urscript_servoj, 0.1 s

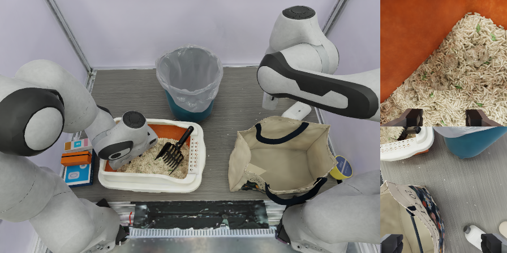R joints -34 -28 -1 -147 -1 118 -6, 356 -225 338, -2 -1 -100, 96 -27 -1, 77. L joints 7 3 23 -170 36 163 -53, 253 262 67, -4 22 -97, 65 -74 -19, 42. Camera -123 15 956, 50 2 -86, -1 -100 -3
servoj([-0.5981, -0.4893, -0.0246, -2.5649, -0.0189, 2.0582, -0.1088]) # right
rq_move(3) # right
servoj([0.1294, 0.0547, 0.3983, -2.9650, 0.6284, 2.8402, -0.9175]) # left
rq_move(119) # left

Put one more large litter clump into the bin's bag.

rq_move(1) # right
servoj([0.0892, 0.1312, 0.4413, -2.9161, 0.7800, 2.8410, -1.1461]) # left
